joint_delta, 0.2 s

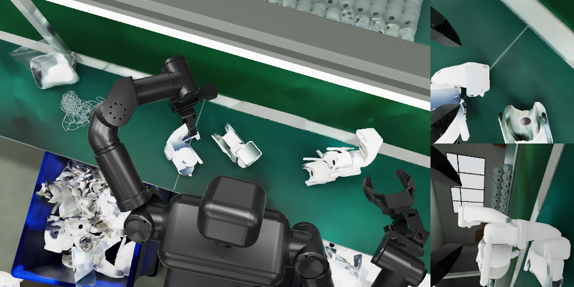R joints 49 -28 -81 -140 121 -42 -44, 295 -457 270, 89 33 -32, -36 93 -4, 94. L joints 56 148 45 -100 106 68 -17, 372 211 76, -23 -2 -97, -78 -60 20, 94. Camera 3 24 1422, 23 5 -97, 19 -98 0

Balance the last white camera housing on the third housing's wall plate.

L525498491496508480528500
